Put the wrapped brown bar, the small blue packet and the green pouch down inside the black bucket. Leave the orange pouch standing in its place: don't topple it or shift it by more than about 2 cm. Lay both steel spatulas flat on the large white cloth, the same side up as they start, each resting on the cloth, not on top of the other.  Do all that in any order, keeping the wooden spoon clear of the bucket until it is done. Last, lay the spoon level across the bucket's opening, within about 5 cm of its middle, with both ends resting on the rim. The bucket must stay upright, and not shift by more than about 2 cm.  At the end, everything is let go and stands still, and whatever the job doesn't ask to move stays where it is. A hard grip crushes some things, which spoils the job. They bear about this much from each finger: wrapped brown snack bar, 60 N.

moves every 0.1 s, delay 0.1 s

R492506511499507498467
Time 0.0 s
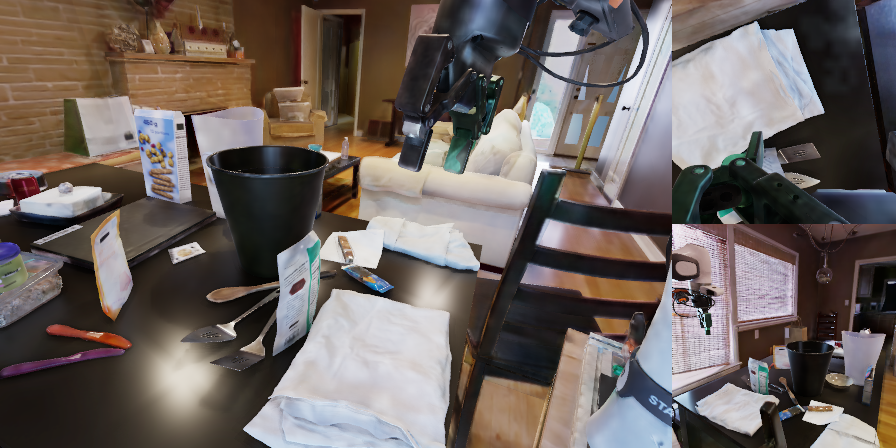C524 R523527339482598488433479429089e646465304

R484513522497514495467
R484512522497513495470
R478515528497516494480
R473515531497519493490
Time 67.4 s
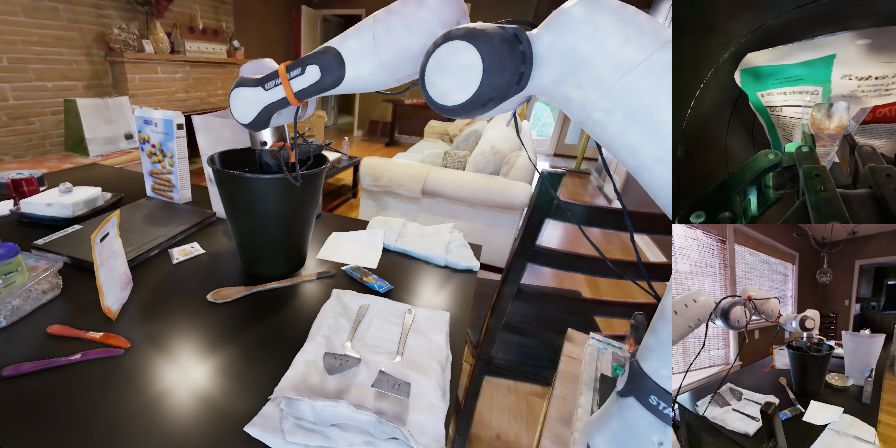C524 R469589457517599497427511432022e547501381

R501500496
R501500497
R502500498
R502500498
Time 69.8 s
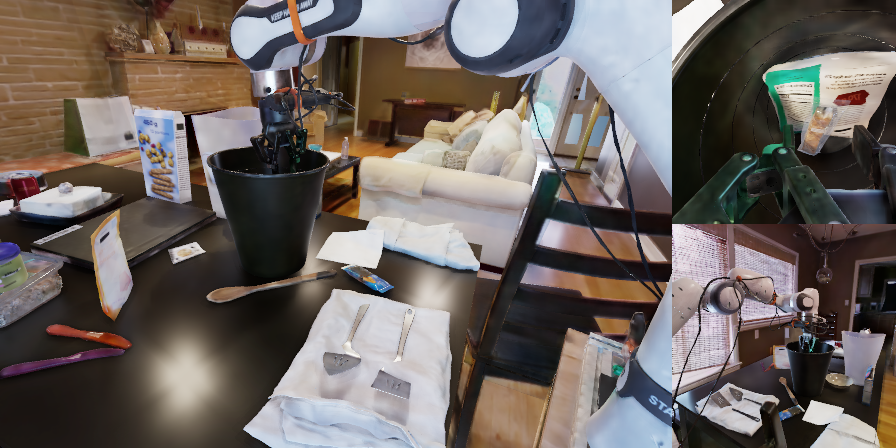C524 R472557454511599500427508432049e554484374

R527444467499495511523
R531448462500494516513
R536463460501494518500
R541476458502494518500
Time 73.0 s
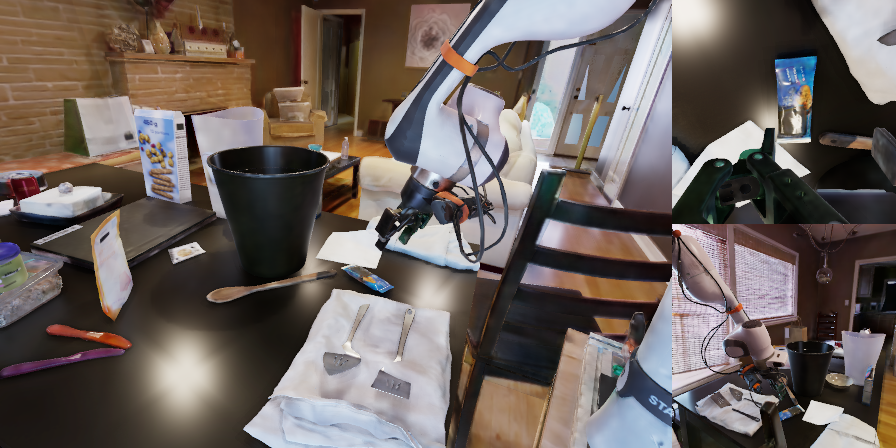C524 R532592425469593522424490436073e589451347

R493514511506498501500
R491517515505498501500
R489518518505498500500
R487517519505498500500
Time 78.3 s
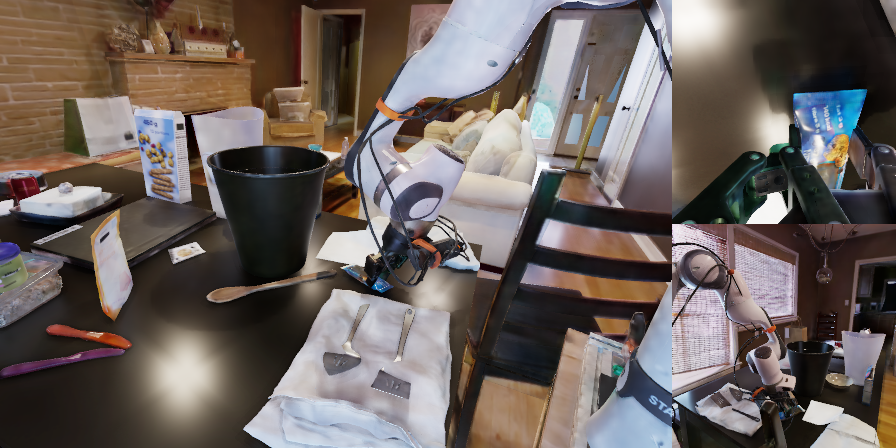C524 R526618434472594522424493435039e569468369

R500502499500499500461
R500502499
R500502499
R500502499
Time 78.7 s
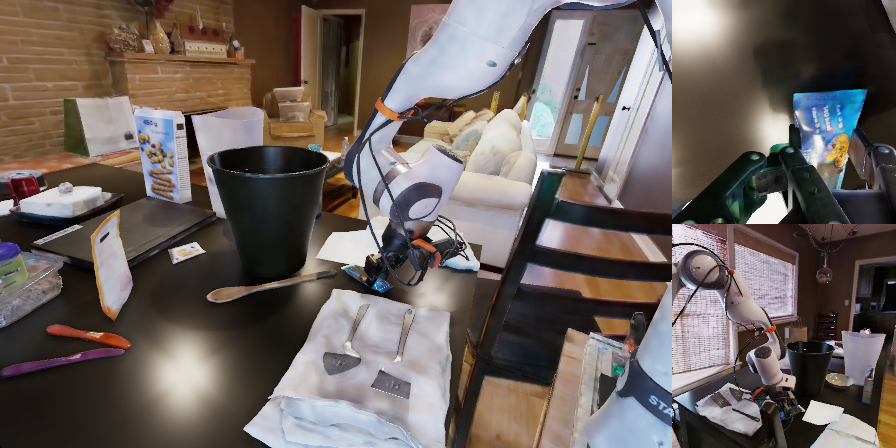C524 R525618434473594522425493434039e569468369

R500502499
R500502499
R500502499
R500502499
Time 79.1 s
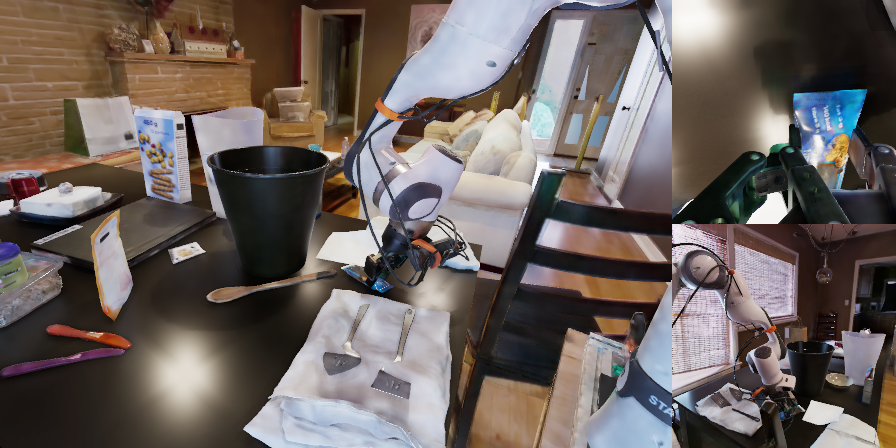C524 R525618434472594522425493434039e568468369

R500502499
R500502499
R500501499
R503484497
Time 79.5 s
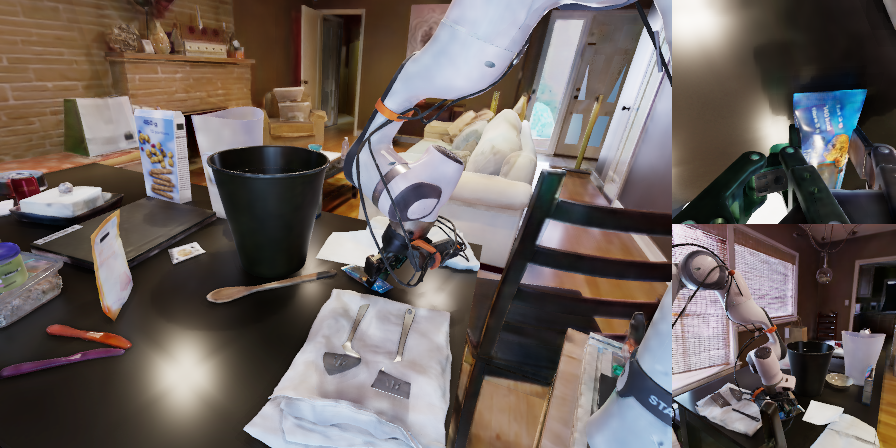C524 R525618434473594522425493434039e569468369

R505466496
R505446496
R504427494
R501412491501500502490
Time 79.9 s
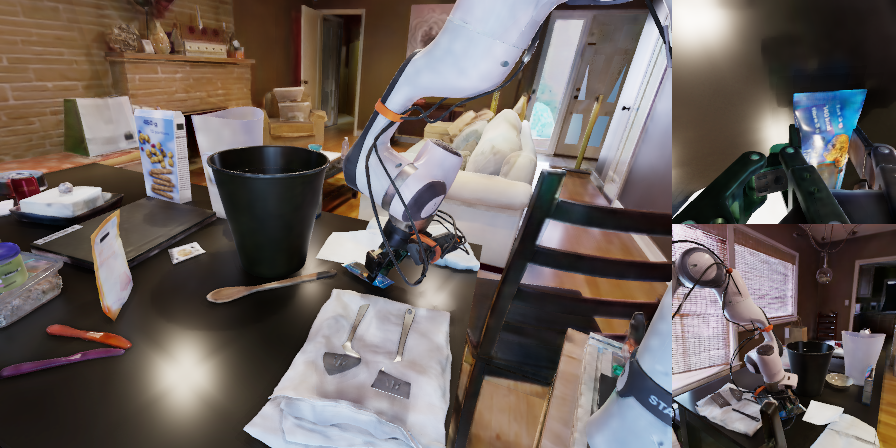C524 R526613437475594522425495434039e572464365

R500427484
R500428480
R502448480498501502490
R501441485
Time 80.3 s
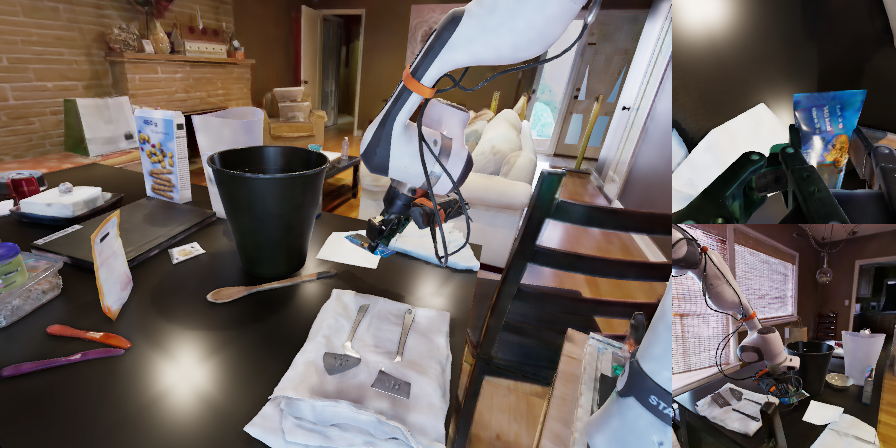C524 R525593438474594523426496433039e583455353

R499431487499501502490
R497418490500500502490
R497410489
R499430488
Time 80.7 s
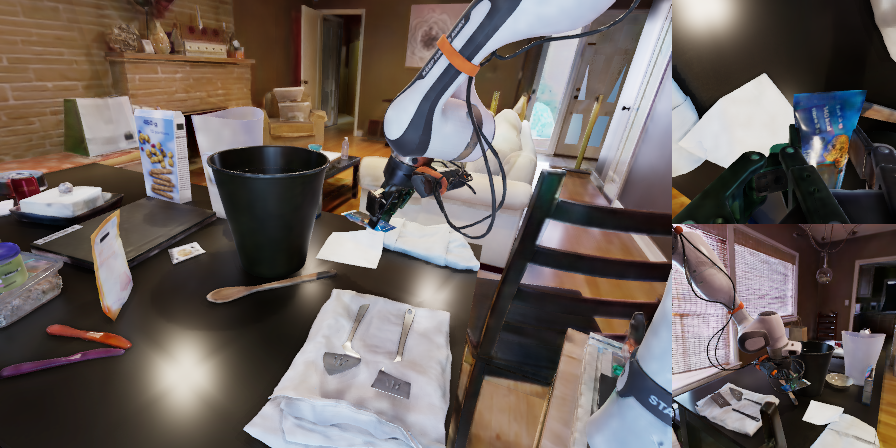C524 R524577439475594523427497432039e593451347

R501429491501501502490
R502429495
R497424498501500499490
R493419500501500498490
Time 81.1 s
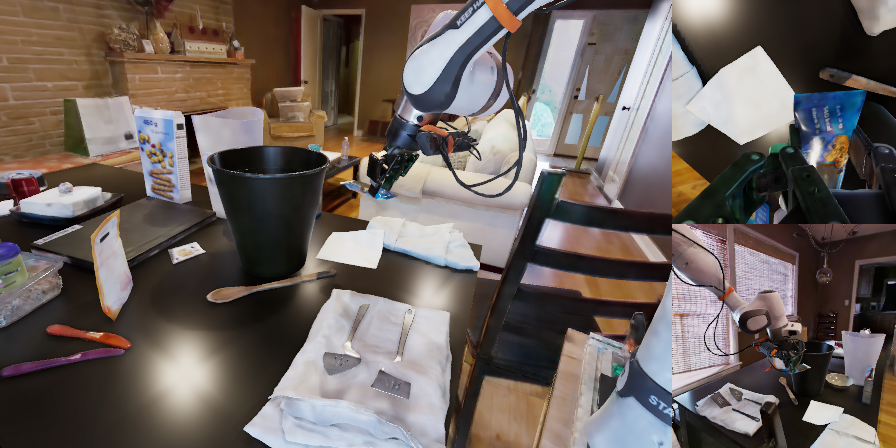C524 R523559439473594523428496431039e603449340

R484426503500500496490
R477436505499501493490
R468455507497501490490
R462470511496501488490
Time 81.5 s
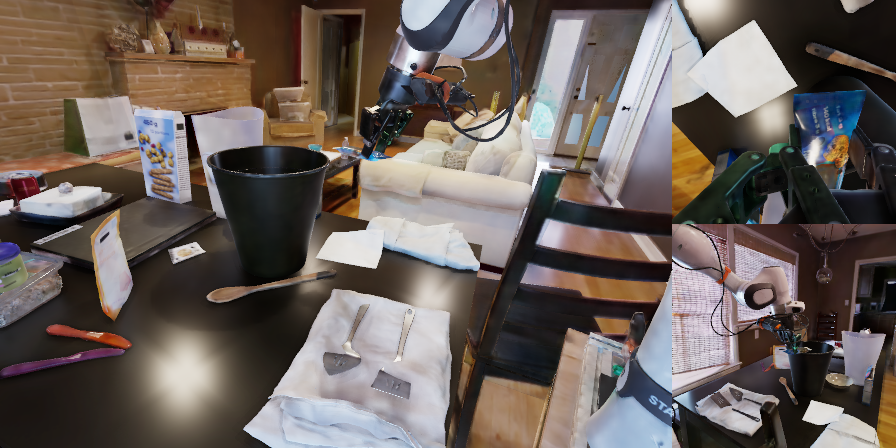C524 R516540439475595519429496429039e604449338

R461482514495502488490
R458491518495502487490
R456494519495503487490
R454493520494503487490
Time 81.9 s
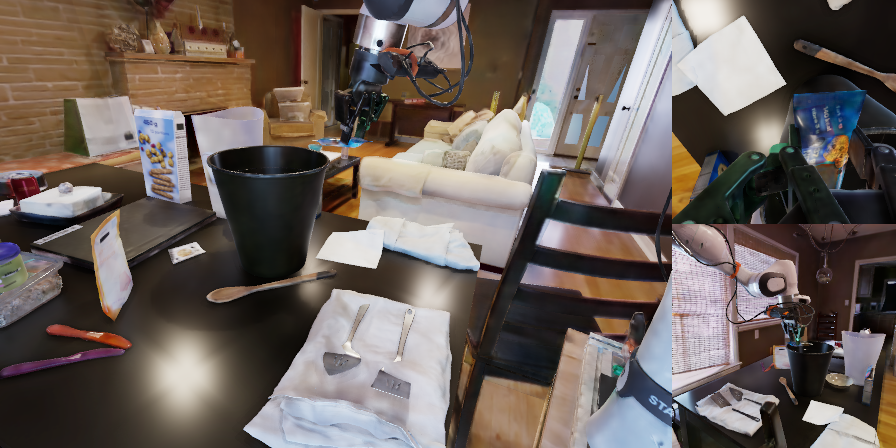C524 R504538442485598512430498428039e593451345

R465492516496503490490
R465492519496505490490
R464492521496506490490
R462491521495507490490
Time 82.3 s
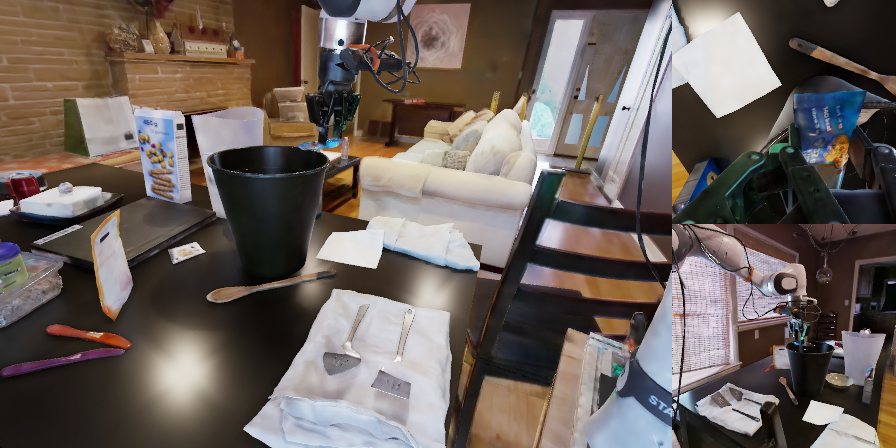C524 R494539446495600506430501428039e578457355

R459498523496508491490
R459506525496509491490
R467507522497509493490
R472515519498508494490
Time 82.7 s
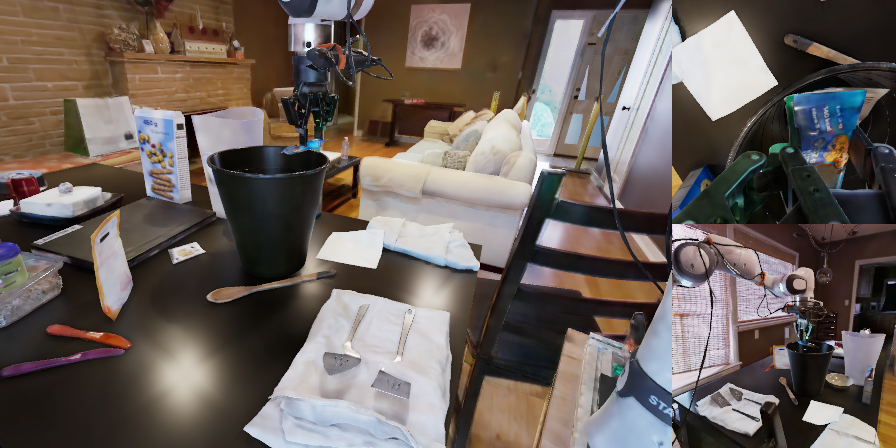C524 R483543451504600500428503431039e565467364

R477520518499508495490
R482518515500508496490
R485521510500507497490
R487524506500506498490
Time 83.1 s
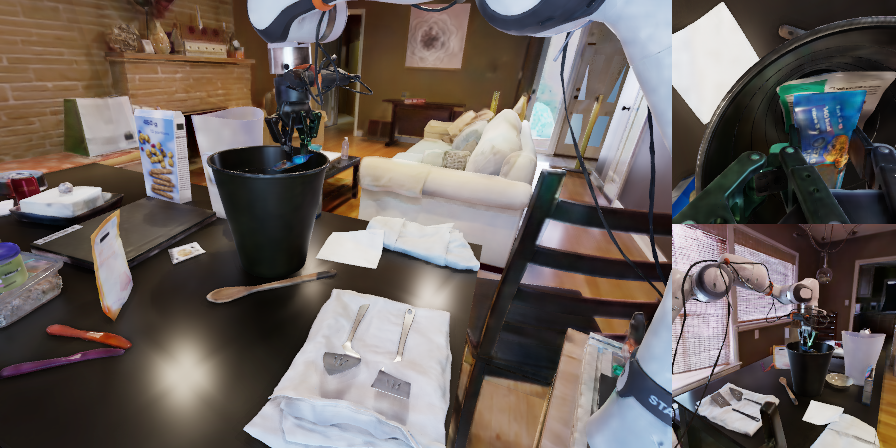C524 R477554454509600498427505432039e556478371

R488527503500506499490
R487530502501505499490
R485531503501505500490
R484531504502505500490
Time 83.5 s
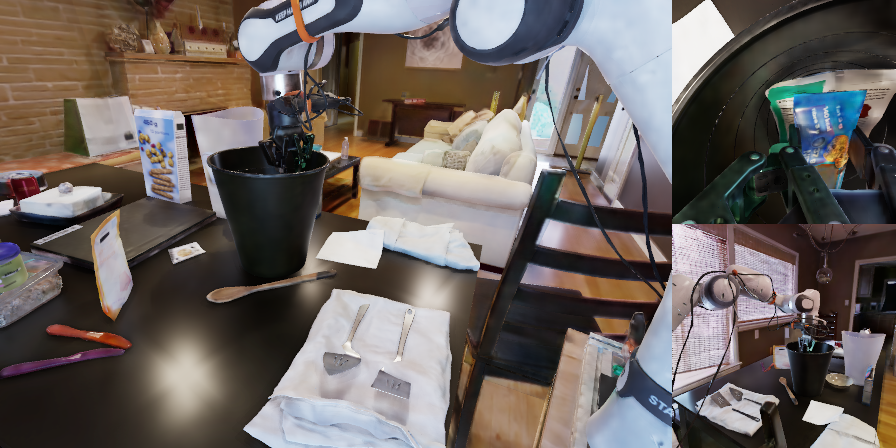C524 R474567453512599495427505432039e552485374

R484531504502505500490
R484527505502505500490
R485522505502505500490
R486514506503505501490
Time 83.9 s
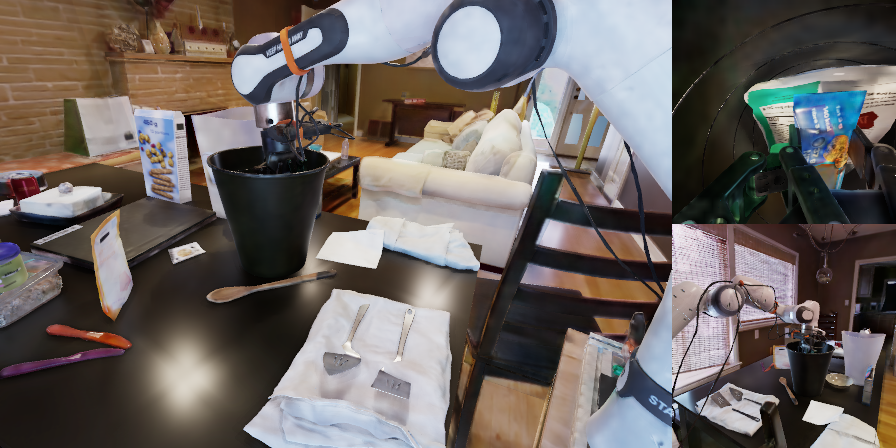C524 R471581452514599493427505432039e548492376

R488508507503505501490
R489503507503505502490
R490500506503505502490
R491498506503505502490
